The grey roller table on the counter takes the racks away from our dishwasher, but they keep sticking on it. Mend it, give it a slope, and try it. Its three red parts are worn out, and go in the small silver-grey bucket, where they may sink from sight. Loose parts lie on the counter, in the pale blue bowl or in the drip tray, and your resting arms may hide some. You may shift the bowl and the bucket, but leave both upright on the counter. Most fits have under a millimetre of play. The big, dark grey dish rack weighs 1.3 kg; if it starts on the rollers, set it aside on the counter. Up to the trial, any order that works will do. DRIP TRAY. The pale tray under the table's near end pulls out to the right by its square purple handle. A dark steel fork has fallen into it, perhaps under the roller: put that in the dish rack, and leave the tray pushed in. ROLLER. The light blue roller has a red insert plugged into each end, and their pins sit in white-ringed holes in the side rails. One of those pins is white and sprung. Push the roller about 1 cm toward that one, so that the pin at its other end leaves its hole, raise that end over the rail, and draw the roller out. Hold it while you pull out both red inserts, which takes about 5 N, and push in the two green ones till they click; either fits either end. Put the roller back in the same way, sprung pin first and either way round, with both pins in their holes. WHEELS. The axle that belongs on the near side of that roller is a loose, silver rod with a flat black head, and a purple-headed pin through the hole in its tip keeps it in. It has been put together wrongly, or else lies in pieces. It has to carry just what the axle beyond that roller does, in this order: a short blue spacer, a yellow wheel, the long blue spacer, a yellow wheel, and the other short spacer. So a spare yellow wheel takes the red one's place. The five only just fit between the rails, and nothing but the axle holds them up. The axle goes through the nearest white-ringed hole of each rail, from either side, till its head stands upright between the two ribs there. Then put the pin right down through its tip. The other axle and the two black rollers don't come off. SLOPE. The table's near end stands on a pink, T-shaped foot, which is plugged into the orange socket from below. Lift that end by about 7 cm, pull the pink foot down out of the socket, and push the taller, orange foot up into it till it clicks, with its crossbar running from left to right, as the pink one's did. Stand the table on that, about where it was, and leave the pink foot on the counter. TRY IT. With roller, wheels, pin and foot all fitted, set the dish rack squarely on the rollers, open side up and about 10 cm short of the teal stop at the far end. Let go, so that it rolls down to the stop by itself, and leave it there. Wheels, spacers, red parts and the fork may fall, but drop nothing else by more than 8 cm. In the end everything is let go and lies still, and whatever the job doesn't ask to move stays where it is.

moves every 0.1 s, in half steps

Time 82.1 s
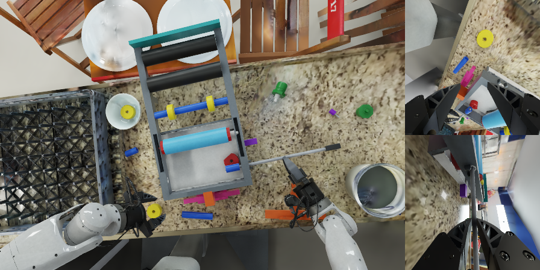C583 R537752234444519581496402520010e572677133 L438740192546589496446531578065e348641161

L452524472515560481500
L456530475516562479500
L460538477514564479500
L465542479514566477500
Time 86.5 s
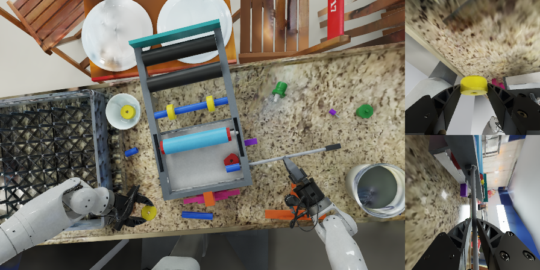C583 R538753234444519581496402520010e572677133 L427755184555577467532517593052e348648169

L513444513490440521490
L517448515488440521490
L519450515488440521490e516448451
L525456518486440521490e530448468
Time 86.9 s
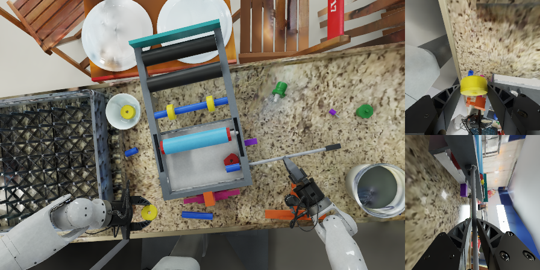C583 R538753234444519581496402520010e572677133 L430746187554582482489528595052e348640159

L527462520484442521490
L536468523481442517490
L540474525479442515490
L542482527477444514490
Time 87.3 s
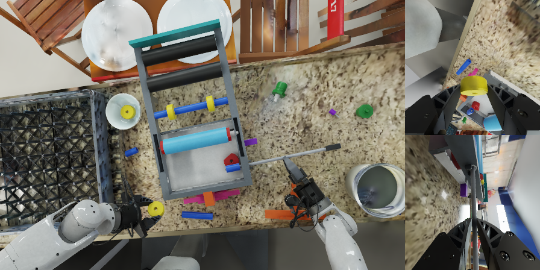C583 R538753234444519581496402520010e572677133 L438739192548587493440539570052e359630158

L546488531475442514490e601444517
L548494532473442514490e613450518
L548498536475444514490
L552502536473444510490
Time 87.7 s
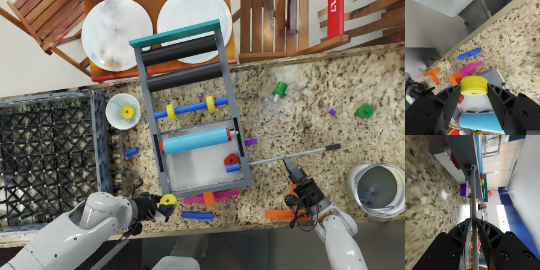C583 R538753234444519581496402520010e572677133 L449737199544589495414544527052e379622161

L554504534471442508490
L552506534471442510490
L552506534471442510490
L554506534471442508490
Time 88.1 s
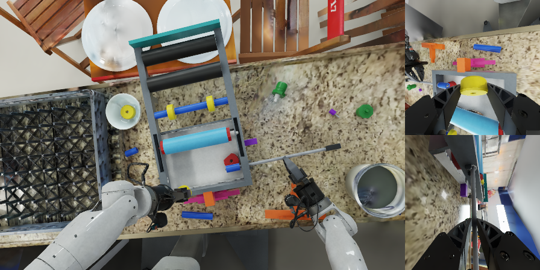C583 R538753234444519581496402520010e572677133 L460737206542590494411540476052e398620165

L554506534471444506490
L554506534472442504490
L554508536470440502490
L554510534470442498490
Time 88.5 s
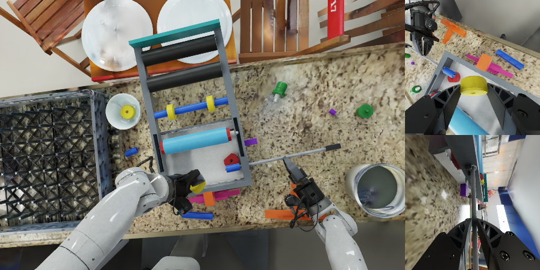C583 R538753234444519581496402520010e572677133 L472737213545589493432529433052e407624170

L552510532470440496490
L546512525471440490490
L544514523471442486490
L531518518473440480490
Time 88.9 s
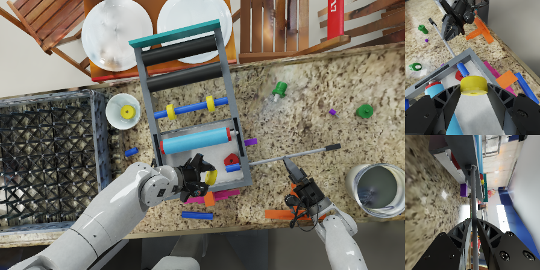C583 R538753234444519581496402520010e572677133 L482739219555583497471516406052e407629177

L525518514478440474490
L516526507478444474490
L514530505478446474490e476524528
L508546499483462481490e494532532
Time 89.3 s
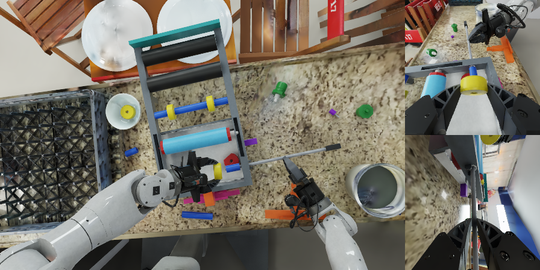C583 R538753234444519581496402520010e572677133 L486743222569571512512504401052e401634183

L504562496489478489490
L500560494492488495490
L499550492
L500526496
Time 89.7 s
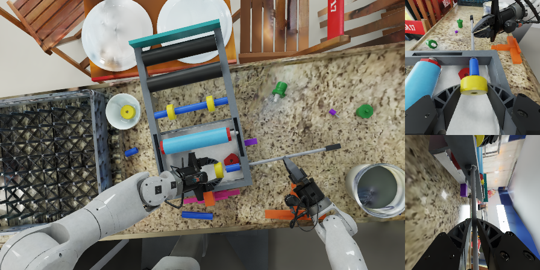C583 R538753234444519581496402520010e572677133 L486753222570569514520500402052e403640188

L500510498
hold
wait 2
R500500498 L504502500502502498490
L506500500502500496490
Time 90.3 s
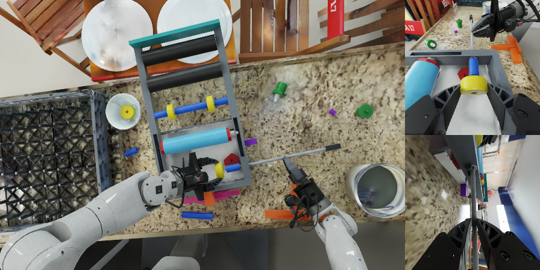C583 R538753234444519581496402520010e572677133 L487753222571569514520500402052e403640189

R498500498 L508500501
R494500496 L512502501
R492500495 L514502501
R494500498 L512502501
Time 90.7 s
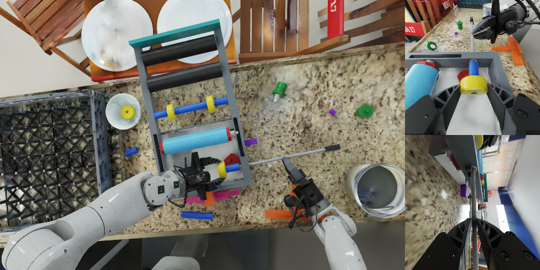C583 R537753233445519581496402520010e572676133 L489753222572568515520500402052e404641189

R496502498 L506500500
R496500498
hold
hold
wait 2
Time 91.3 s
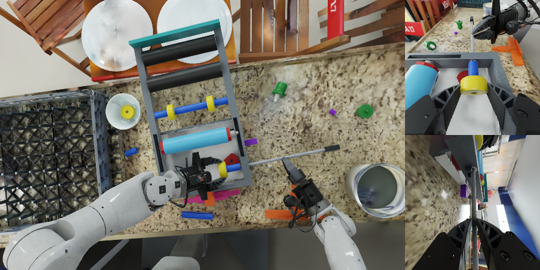C583 R537753233445519581496402520010e572676133 L489753222572568515520500402052e404641189

R486502497 L502500502
R476502494 L504500502
R476500494 L504500502
R480500497 L504500500
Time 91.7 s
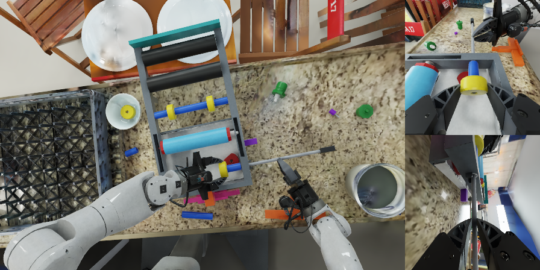C583 R533753232444519581496402520010e572676133 L490753222572568515520500402052e405642189

R488500499
R496500500
hold
hold
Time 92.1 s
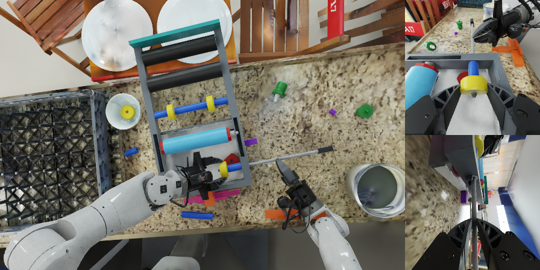C583 R532753232444519581496402520010e572676133 L490753222572568515520500402052e405642189

R500500500500500500525
R500500500500500500525
R511494487500500498519
R522488474
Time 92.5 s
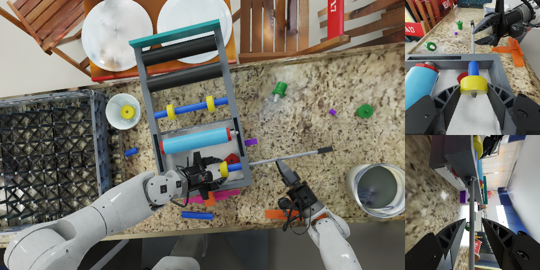C583 R533752231444519581496402520033e571672132 L490753223572568515520500402052e405642189

R528466478477504488500
R529446488455508481500
R534428506452506474500
R537440515448506472500
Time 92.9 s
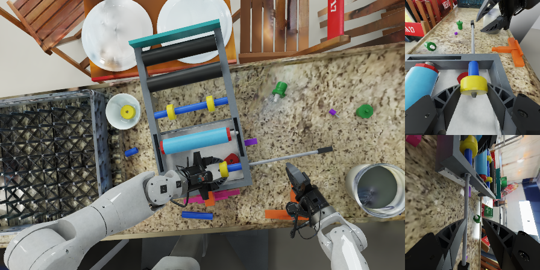C583 R540744229453552572486416552034e564652130 L490753223572568515520500402052e405642189

R548456526448508470500
R556470530448506470500e467452536
R568484535448506472500e477474563
R571486541450508472500
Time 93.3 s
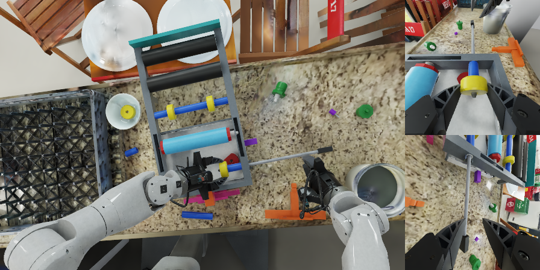C583 R552740233470584545476448582034e556642139 L490753223572568515520500402052e405642190

R569496537448508472500
R566498537448508472500
R558506534446508472500
R548512530446506472500
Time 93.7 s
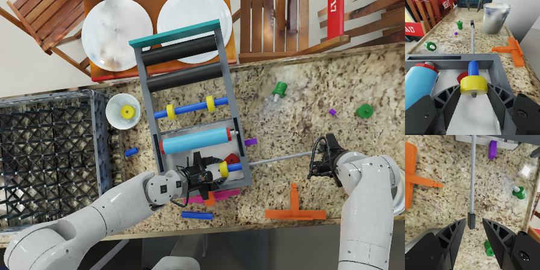C583 R565741238490599507476490597034e547642164 L490753223572568515520500402052e405642190

R532520522454506475500
R521522518461506479500
R511516511473504486500
R507510511483502489500
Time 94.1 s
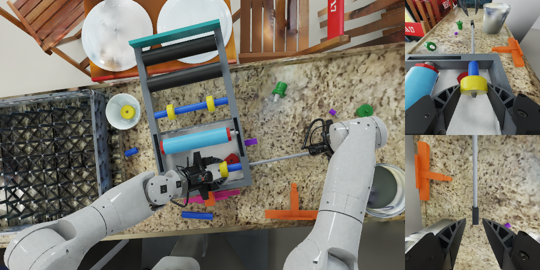C583 R569745239503598481480519596034e539652183 L490753223572568515520500402052e405642190

R506504506492502493500
R502500506
R502496504
hold
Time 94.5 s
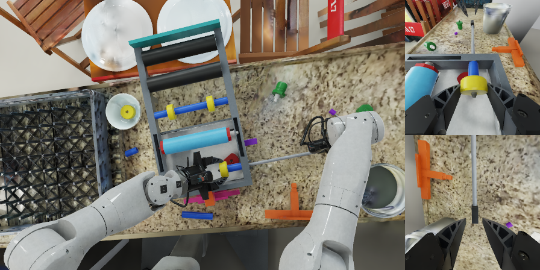C583 R569745240505598479481521596034e537654185 L490753223572568515520500402052e405642190

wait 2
R500514500
R500528498500500502500
R501542492498500504500
R503550490498500504500
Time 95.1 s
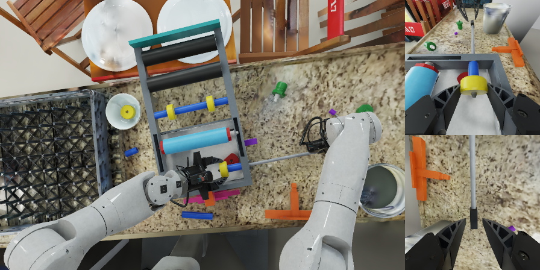C583 R569752239503598479480521596034e538657186 L490753223572568515520500402052e405642190

R503542492
R502530494500498502500
R500516496
R500508496
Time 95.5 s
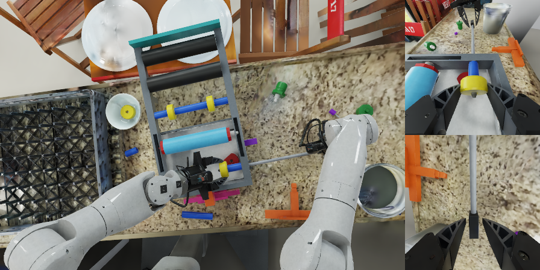C583 R569757239502598479480521596034e539659187 L490753223572568515520500402052e405642190

hold
hold
hold
R500500500500500502466
R500500500500500502466
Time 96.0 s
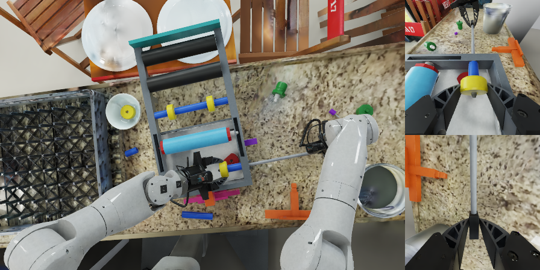C583 R569757238502598479479521595018e539659187 L490753222572568515520500402052e405642190

R502500500500500500480
R500498500500500500485
R500498500500500500485
R500500500500500500485
L500500502500500500514
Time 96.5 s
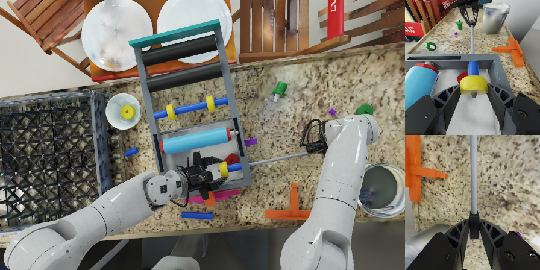C583 R569757238501598479479521595016e539660187 L490753222572568515520500402052e404641189

L500500502500500500512
L498480500500500500509
L496458500
R500498500504500500490 L492432493504514506500
